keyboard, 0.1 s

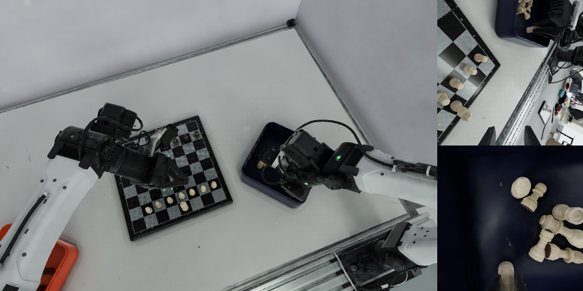R 180 725 202, -23 96 14, 55 1 83, 11. L -89 609 170, 74 66 -10, 64 -74 -21, 25. Camera 771, 0 92 39, 100 0 0

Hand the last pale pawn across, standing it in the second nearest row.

R> f2 s1 x11
